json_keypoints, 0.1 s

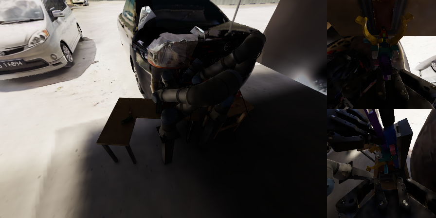R 365 12 740, -2 64 -76, 88 -36 -32, 42. L 398 112 798, 66 -27 -70, 38 92 1, 21. Camera -509 482 1448, 66 -24 -71, -35 -94 0
{"right": {"points": [367.3, -64.9, 831.9, 337.5, 23.5, 750.2, 392.0, 1.2, 730.0]}, "left": {"points": [318.3, 144.3, 881.4, 405.6, 130.8, 797.7, 390.1, 93.2, 797.5]}}

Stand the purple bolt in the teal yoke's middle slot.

{"right": {"points": [367.3, -64.9, 831.8, 337.3, 23.5, 750.2, 391.9, 1.2, 729.9]}, "left": {"points": [318.3, 144.1, 879.8, 401.7, 121.4, 795.9, 394.0, 102.6, 795.8]}}
